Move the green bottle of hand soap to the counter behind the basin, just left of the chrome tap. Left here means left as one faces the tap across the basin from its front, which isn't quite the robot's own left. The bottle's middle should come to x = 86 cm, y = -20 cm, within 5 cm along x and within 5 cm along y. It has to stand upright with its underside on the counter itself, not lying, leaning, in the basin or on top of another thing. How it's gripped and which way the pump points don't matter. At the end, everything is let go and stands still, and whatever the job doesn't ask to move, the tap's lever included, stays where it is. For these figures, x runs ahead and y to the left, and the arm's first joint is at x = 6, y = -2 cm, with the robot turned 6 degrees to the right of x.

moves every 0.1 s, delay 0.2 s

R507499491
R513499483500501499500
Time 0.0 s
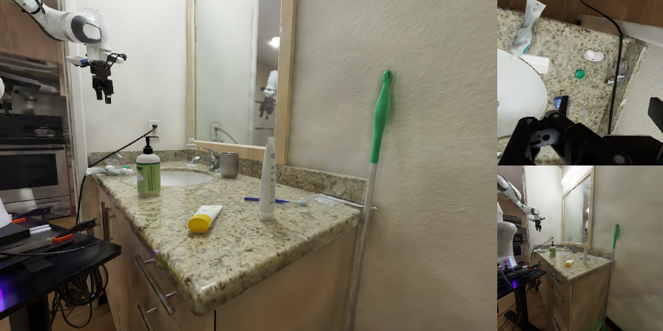C508 R336474498487596523421476557088e329398364

R525497466500503497500
R530497458501505496500
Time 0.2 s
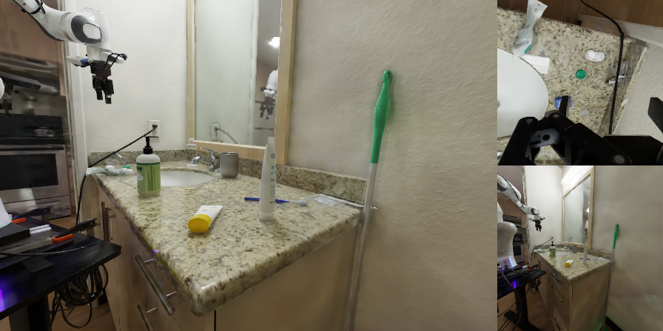C508 R337474497487596523422476557088e329398363

R537497449501506494500
R539498446501507493500
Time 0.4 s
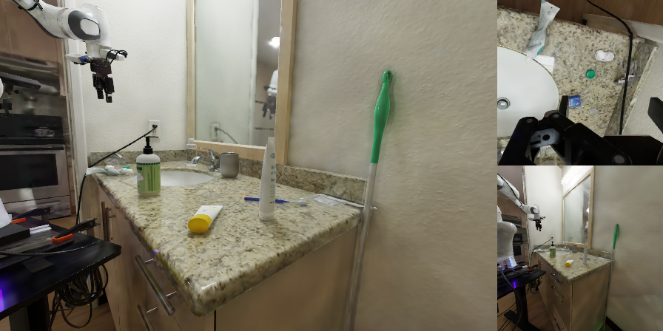C508 R343473490490597524423478559088e327399356

R540497444500508492500
R540497445500509492500
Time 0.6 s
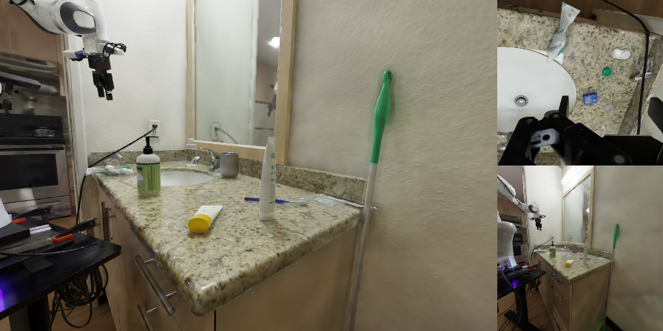C508 R351473479496597525425480563088e324402347

R541498446500509492500
R541499446501509492500
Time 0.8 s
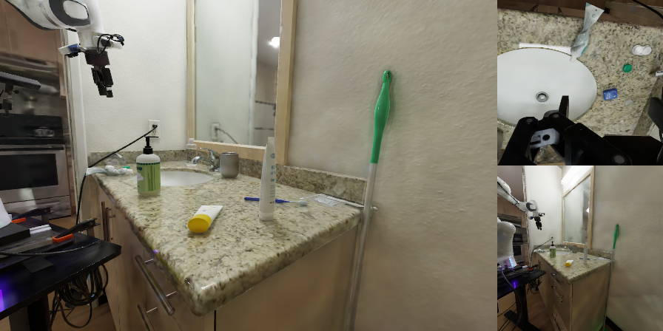C508 R359472468503597525428484567088e319406337

R541501446501509492500
R541502445501509491500
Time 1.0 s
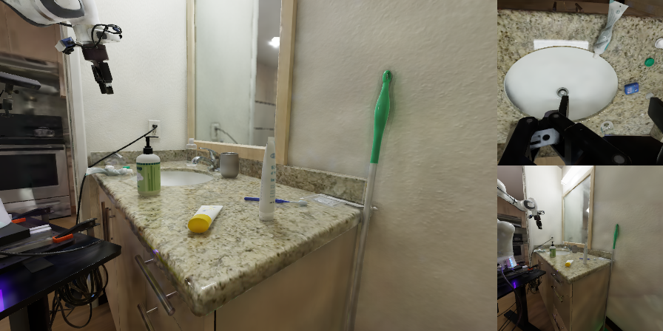C508 R368471457510596525432488572088e314410330

R542504447500509491500
R543505448500509492500
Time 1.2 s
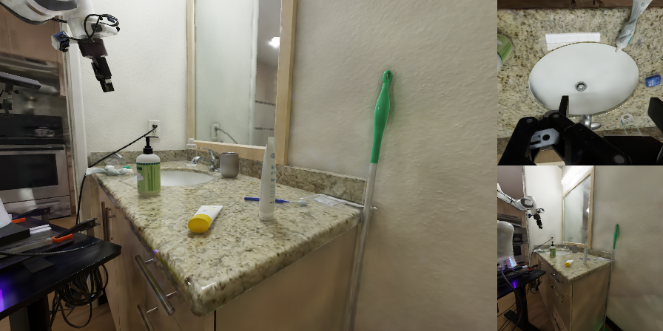C508 R377471446517595525437492577088e308416324

R544510450501508493500
R545513451501507493500
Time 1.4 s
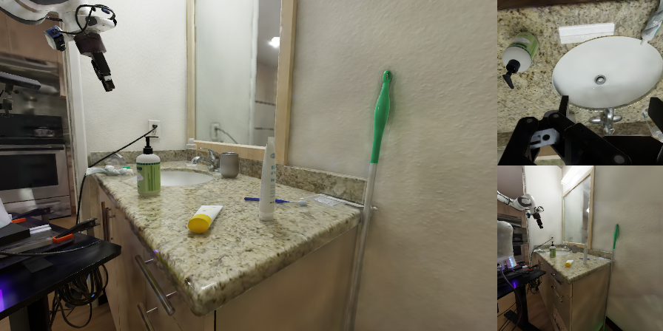C508 R385472435525594523442495581088e302422320

R542521458501505494500
R539524464500504495500
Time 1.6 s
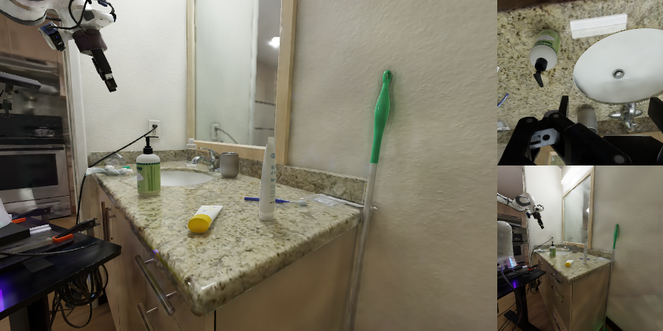C508 R395474424531593522447498585088e296426320

R531529479500502497500
R524531489
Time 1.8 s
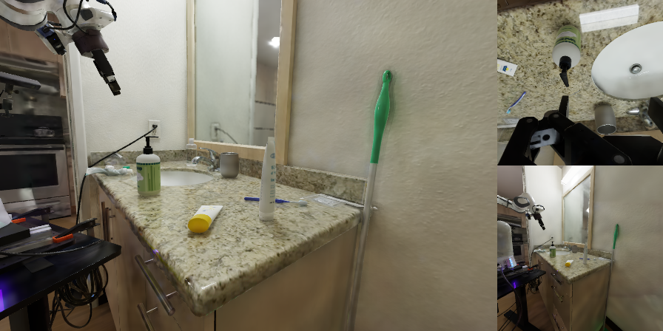C508 R403478416535591521450499586088e292428320

R515526500
R510520502
